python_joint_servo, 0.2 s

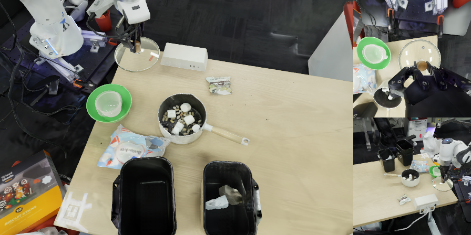R joints 13 -15 -7 -165 -3 146 2, 332 32 145, -7 -1 -100, -9 100 -1, 38. Camera 728 -449 765, -20 41 -89, 90 43 0
arm.servo_j([0.219, -0.260, -0.129, -2.872, -0.056, 2.540, 0.033])
arm.gripper.move(0.038)

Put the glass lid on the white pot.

arm.servo_j([0.183, -0.106, -0.207, -2.620, -0.042, 2.427, -0.114])
arm.gripper.move(0.000)
